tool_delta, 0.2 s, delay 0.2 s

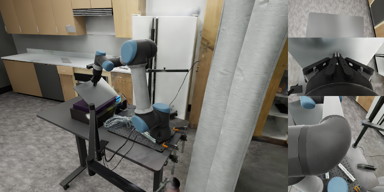R -419 482 1330, -31 94 15, 43 0 90, 1. Camera 746, 0 41 91, 100 0 0

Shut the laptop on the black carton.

R509498537500499500499
